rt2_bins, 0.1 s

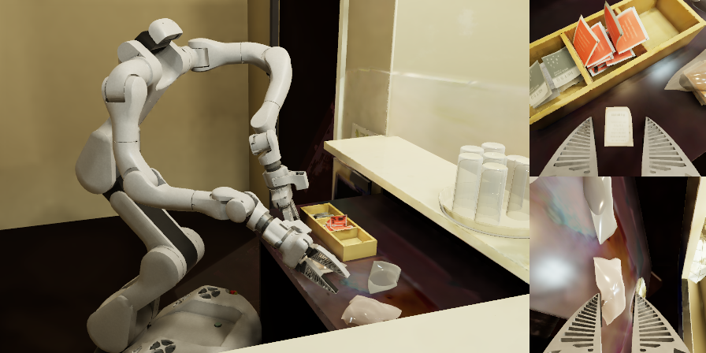R 706 -348 85, 87 -15 -46, 46 -9 89, 54. L 475 37 22, 33 6 -94, 17 -99 -1, 83. Camera 973 -1670 870, -32 88 -34, 94 34 0

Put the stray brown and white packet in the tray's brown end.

0 128 128 128 128 128 128 137 128 128 127 128 128 128 76
